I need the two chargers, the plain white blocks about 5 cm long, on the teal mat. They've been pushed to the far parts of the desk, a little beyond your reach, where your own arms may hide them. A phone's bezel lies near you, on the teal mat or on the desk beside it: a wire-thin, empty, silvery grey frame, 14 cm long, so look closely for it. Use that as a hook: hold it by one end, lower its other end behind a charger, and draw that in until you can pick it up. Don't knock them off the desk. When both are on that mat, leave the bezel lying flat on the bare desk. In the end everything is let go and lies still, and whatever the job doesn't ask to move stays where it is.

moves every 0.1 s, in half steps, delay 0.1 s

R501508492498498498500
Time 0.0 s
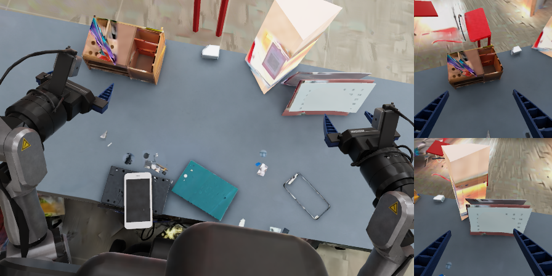C577 R596695308490557581599504509101e586684196 L443698332534560573591500458101e424688227

R502516484498494498500
R506536463494488497500
R512554446487484495500e528476444
R517578423483478492500e534466432
R520594409480472488500
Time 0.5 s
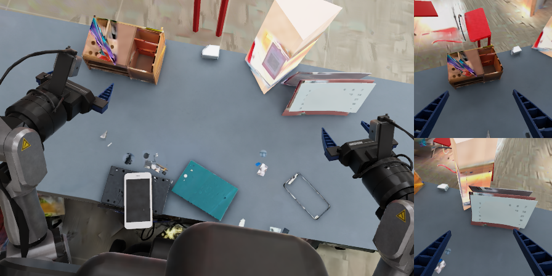C577 R597702300483562577598501521101e589681189 L443698332534560573591500458101e424688227

R520602399477472491494
R520600399479472490494
R520602397479472490494
R518602395477472491500
R516598399477472491500e521470471
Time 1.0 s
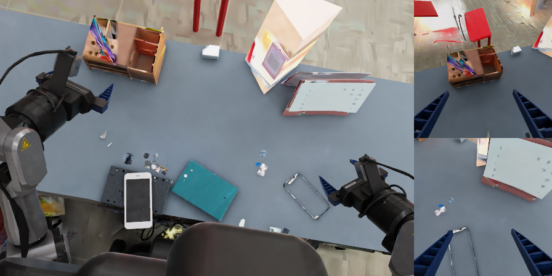C577 R601727276471576558588497547094e594674176 L443698332534560573591500458101e424688227

R515594402479472490500e522472479
R514582414483476492500
R510566430485480494500
R507542455490488497500
R505528471494492497500
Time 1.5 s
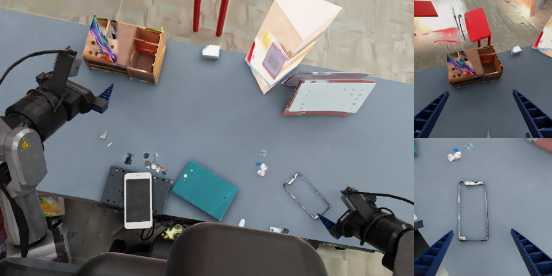C577 R604747255467586540575499566094e597670172 L443698332534560573591500458101e424688227

R502514486
R501506494
hold
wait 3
R498508496500500500494
R494514497500502500494
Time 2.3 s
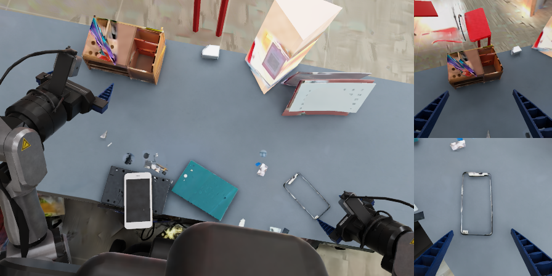C577 R604749253467587537573499568092e597670172 L443698332534560573591500458101e424688227

R485528496498502502493
R479538496498502502495
R482534502500502500495
R486528504
R493518505
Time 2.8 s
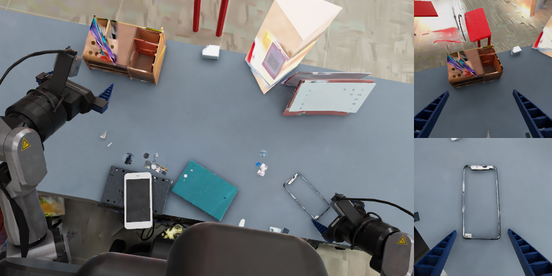C577 R602756252467587537574500567084e594672172 L443698332534560573591500458101e424688227

R495510505
R497504506
R498502504
hold
hold
